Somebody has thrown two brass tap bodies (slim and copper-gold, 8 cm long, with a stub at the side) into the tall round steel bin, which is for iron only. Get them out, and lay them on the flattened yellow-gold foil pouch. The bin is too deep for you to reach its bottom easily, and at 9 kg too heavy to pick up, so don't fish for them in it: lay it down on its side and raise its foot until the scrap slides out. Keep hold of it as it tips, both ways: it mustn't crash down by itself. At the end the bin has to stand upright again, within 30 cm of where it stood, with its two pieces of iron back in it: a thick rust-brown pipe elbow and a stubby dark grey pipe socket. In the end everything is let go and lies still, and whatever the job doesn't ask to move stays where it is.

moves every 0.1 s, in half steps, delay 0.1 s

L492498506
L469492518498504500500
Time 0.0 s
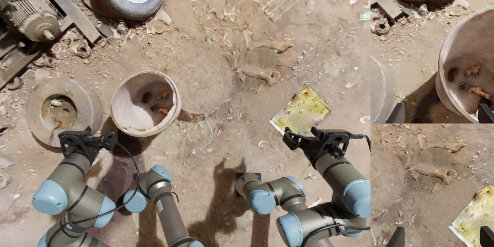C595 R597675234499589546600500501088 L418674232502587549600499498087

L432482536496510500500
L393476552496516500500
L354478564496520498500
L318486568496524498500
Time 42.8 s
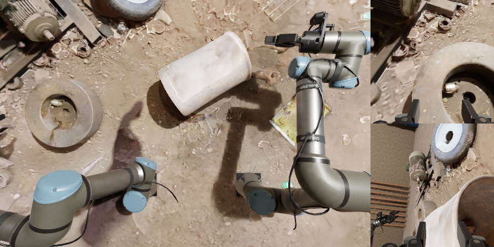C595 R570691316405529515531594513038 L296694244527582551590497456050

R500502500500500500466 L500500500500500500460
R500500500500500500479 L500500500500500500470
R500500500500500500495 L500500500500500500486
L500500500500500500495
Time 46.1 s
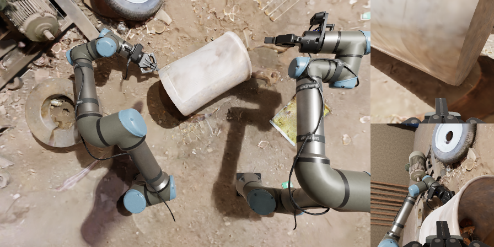C595 R570691316405529515531594513000 L459763299580538453455487412000

hold
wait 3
R492502494500500498500
R473508477500498492500
R445516451499494482500
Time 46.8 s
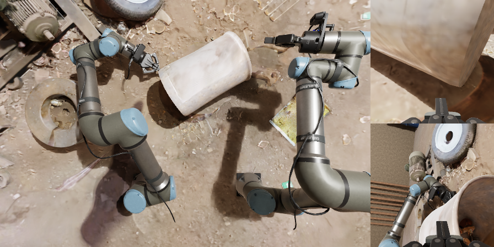C595 R569692316406530515532594513000 L460764299580538453454487412000

R418522424501490472500
R403530401504488464500
R400538381506488458500
R405544365508490454500
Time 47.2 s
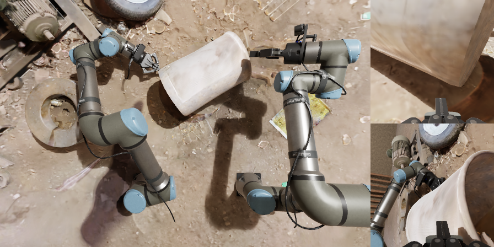C595 R553698299413549509550585517000 L460764299580538453454487412000

R417550357513492453500
R436554356519496453500
R455554359522500455500
R475554366526502459500
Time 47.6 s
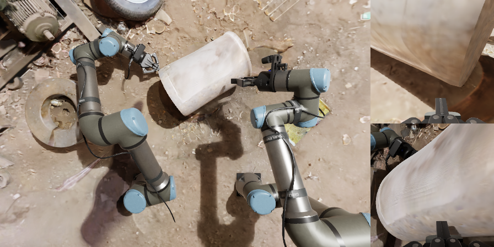C595 R540708273431571513572564527000 L460764299580538453454487412000

R492552379526506463500
R506548394528508467500
R517540409527510473500
R524534427525508481500
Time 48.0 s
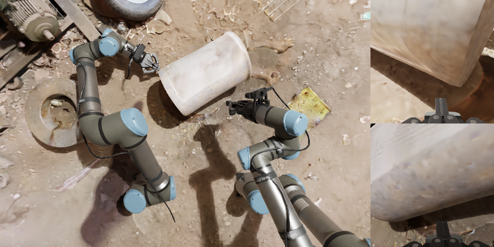C595 R540716255447580527584545532000 L460764299580538453454487412000

R525528443523508487500
R520520461517506491500
R511512477510504495500
R505504490
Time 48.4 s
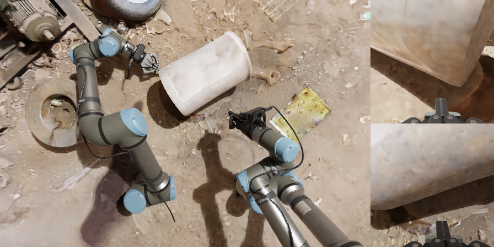C595 R544721245455580539588533533000 L460764299580538453454487412000

hold
hold
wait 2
R498506502500502498500
R490524507500504496500
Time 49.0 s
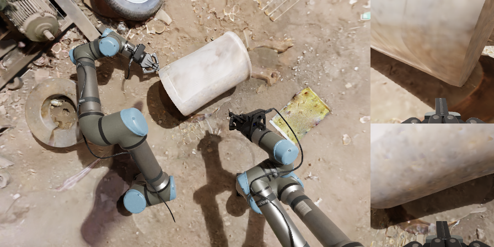C595 R544721244456580540589532533000 L460764299580538453454487412000

R477548517499510490500
R463572522499514486500
R451588525499518482500
R443600523503522480500
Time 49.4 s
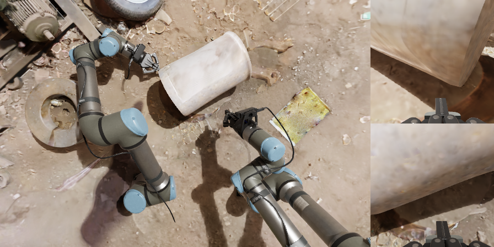C595 R539732248466583543593525525000 L460764299580538453454487412000

R435606519507524478500
R429606512515526479500
R426600504521524481500
R426588494529524486500
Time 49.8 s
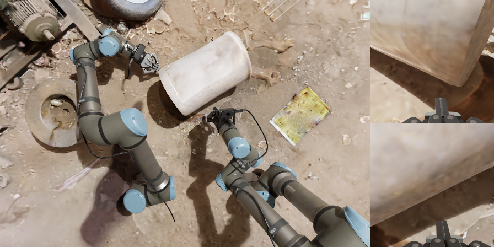C595 R528749250482584552598513513000 L460764299580538453454487412000

R427572484533522490500
R429556476538518496500
R431540470540514500500
R438524465542510506500
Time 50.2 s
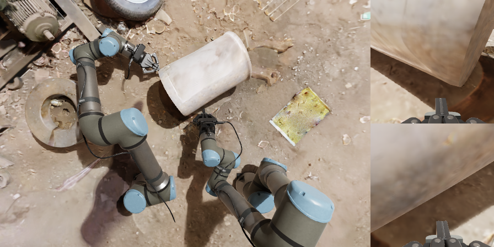C595 R515762247494571570600506502000 L460764299580538453454487412000

R442510463540506510500
R450502461535502512500
R460496466529500512500
R470494470522500509500
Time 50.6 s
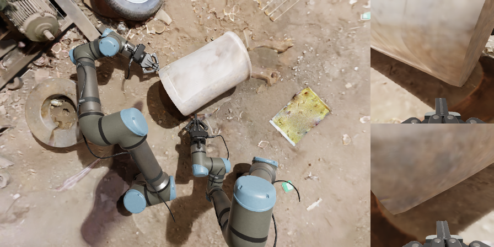C595 R504763240493550587599513501000 L460764299580538453454487412000

R481494481514500507500
R492498492506500502500
hold
hold
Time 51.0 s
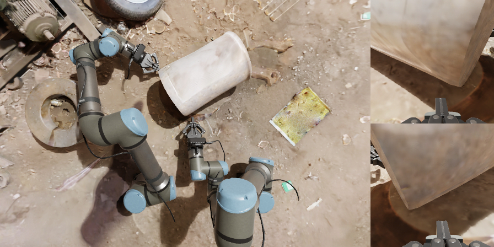C595 R501762238492544589599515502000 L460764299580538453454487412000

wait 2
L526508499
L574526496
L595534493
L562522495
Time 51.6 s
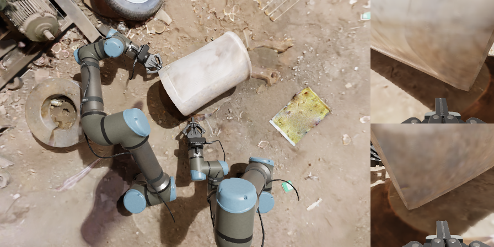C595 R501763238492544589599515502000 L470768299580537452454487412000

L518502499
L502496500
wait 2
L500496500
hold
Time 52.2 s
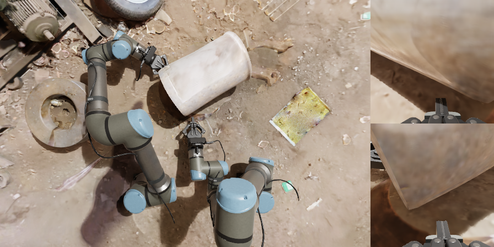C595 R501763238492544589599515502000 L472769299580538453454487412000

R495510522500506500500
R490528568500518500500
R491536588500522500500
R497526558500514500500
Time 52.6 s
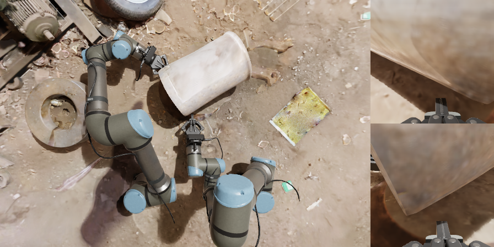C595 R500766247499544590599515493000 L472769299580538453454487412000

R501508516
hold
hold
hold
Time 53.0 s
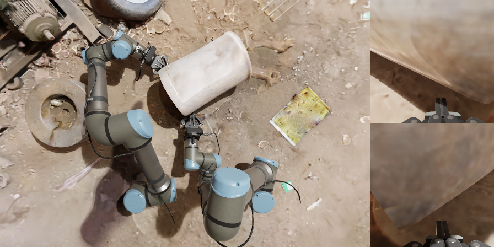C595 R500768249501544590598515492000 L473769299580538453454487412000

R498498502 L502500498
R496498506 L504498494
R494496508 L504498494
R496498508 L504498494
R498500506 L504498494
R500500506 L502498494
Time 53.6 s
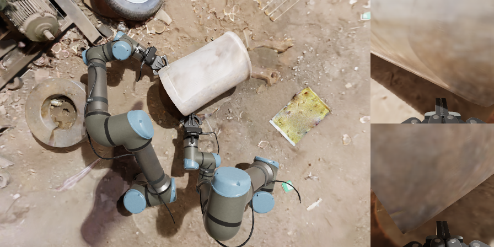C595 R499767250501544590598515492000 L473768297580538453454487412000

R500500506 L502498496
R498500506 L502500496
hold
L502500498
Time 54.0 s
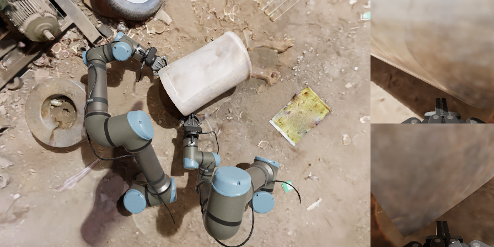C595 R499767251501544590598515492000 L473768297580538453454487412000

R500500502 L502498498
R500500504 L502498496
R500500504 L502498496
R500500504 L502500496
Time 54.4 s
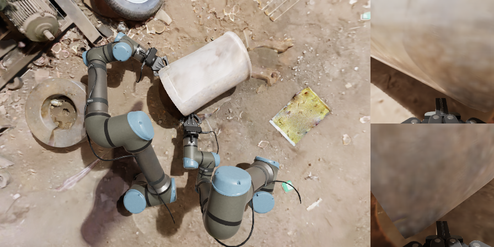C595 R499767252501544590598515492000 L474768296580538453454487412000

R498500504
R498498502 L502498498
hold
R500498500
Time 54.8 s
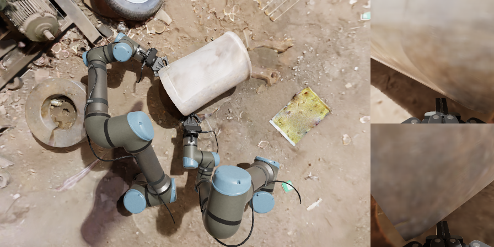C595 R499767252501544590598515492000 L474768296580538453454487412000

R500496502 L502498498
R498496502
R498496502
R498496502
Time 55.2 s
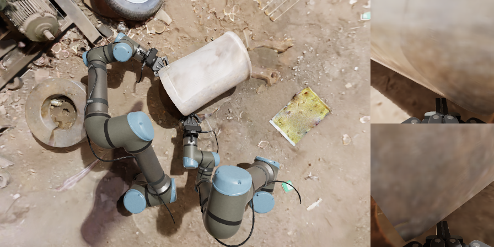C595 R499767252501544590599515492000 L474767296580538453454487412000

R500494502 L500498500
R498494502 L500498500
R498492502 L502498498
R498494502
R498492502
R498494502
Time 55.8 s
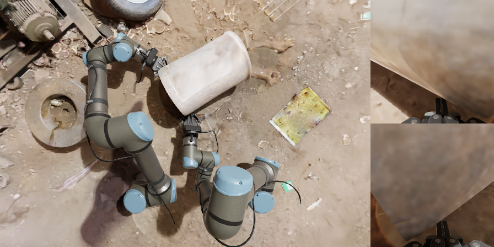C595 R499766252501544590599515492000 L474767296580538453454487412000

R500494502
R498494502
R498494502
R498494502
R500494502
R498494502
R498494502
R498494502
R498494502
R498494502
R498494502
R498494502
R500494502 L502496498
R500492502 L502494498
R500490502 L502492498
R500488502 L504490498
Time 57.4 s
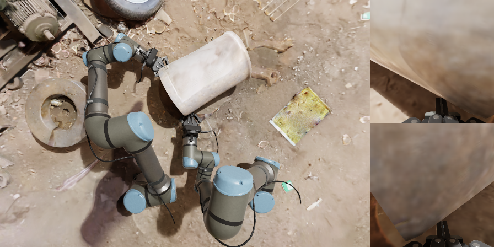C595 R499766252501545589599514492000 L474767296580538453454487412000

R498486502 L504488498
R498486504 L504486498
R500500500500500500500 L500500500
L500500500
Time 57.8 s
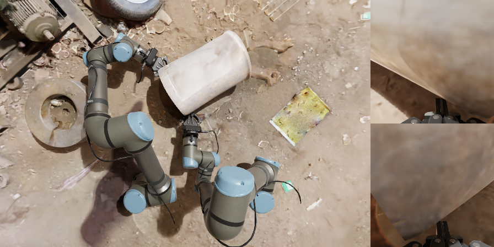C595 R499767252501545589599513492000 L475766295580538453454487412000

R498490500 L496518502
R500506498 L496512500
R502508498 L496510500
R500508500 L498506500
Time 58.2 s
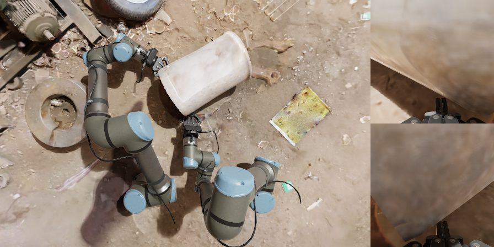C595 R499767252501545589599514492000 L474768296580538453454487412000

L498504500
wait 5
R498498500 L502500500
L502498498
hold
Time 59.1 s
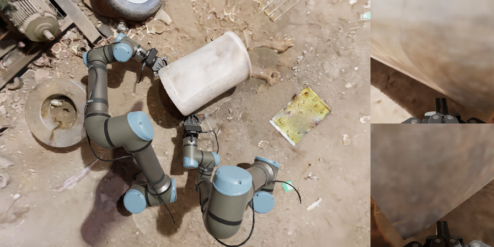C595 R499767252501545589599514492000 L474768296580538453454487412000

R498498502 L502498498
R498496502 L502496498
R498496502 L502496498
L504494498
